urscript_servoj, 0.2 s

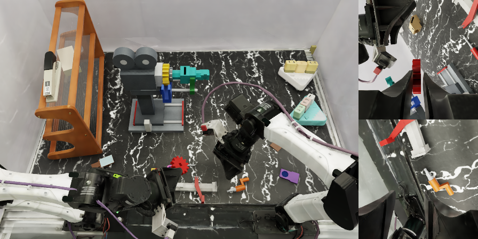R joints 35 78 62 -68 -30 -25, 128 -125 131, -22 46 -86, 83 -37 -41, 40. L joints -92 46 42 -28 -20 80, 81 31 213, 32 -79 -52, -15 50 -85, 12. Camera -172 -4 921, 52 4 -85, 2 -100 -4
servoj([0.6165, 1.3658, 1.0884, -1.1893, -0.5296, -0.4311]) # right
rq_move(137) # right
servoj([-1.5983, 0.8094, 0.7243, -0.4877, -0.3527, 1.4032]) # left
rq_move(220) # left

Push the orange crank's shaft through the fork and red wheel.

servoj([0.5778, 1.2867, 0.9607, -1.1497, -0.5402, -0.7600]) # right
rq_move(140) # right
rq_move(254) # left
